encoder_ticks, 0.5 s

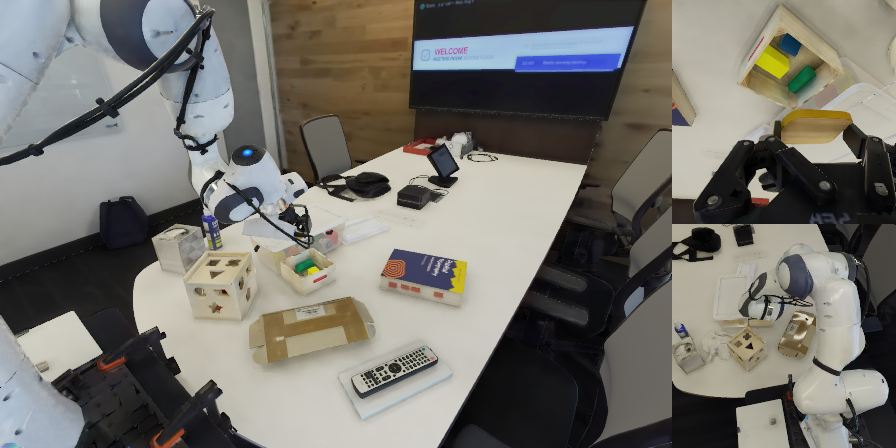R joints -6 43 22 -122 21 196 -40, 655 151 185, 49 21 -84, -38 92 0, 68. Camera 81 -495 648, 68 57 -45, 63 -78 -3
1979,2538,2294,661,2285,4275,1597,68

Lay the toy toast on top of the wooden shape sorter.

1994,2446,2339,501,2324,4357,1638,29
